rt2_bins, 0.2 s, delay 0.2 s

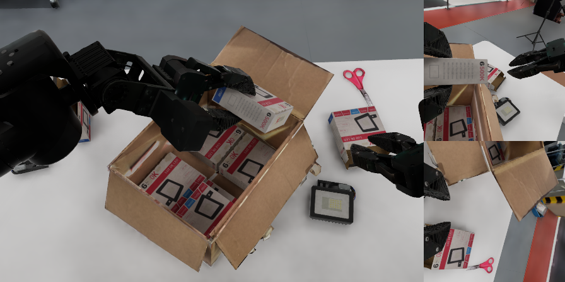R 467 -337 181, 70 20 -68, 29 -96 1, 33. L 514 -115 291, 16 -76 -63, -49 49 -72, 37. Camera 156 -13 838, 48 -7 -88, -14 -99 0

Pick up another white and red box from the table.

0 128 111 116 129 126 121 179 128 128 128 128 128 128 202
